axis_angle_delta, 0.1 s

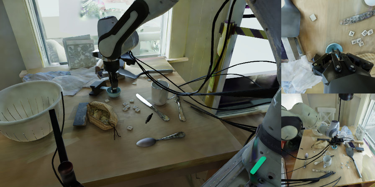R 678 115 39, 0 -2 -100, -93 36 -1, 17. Camera -61 539 558, 65 -53 -54, -63 -78 0

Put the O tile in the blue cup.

position: 0.4 0.3 -0.2; rotation: 0.65 0.17 0.74 1.6; gripper: 0.0
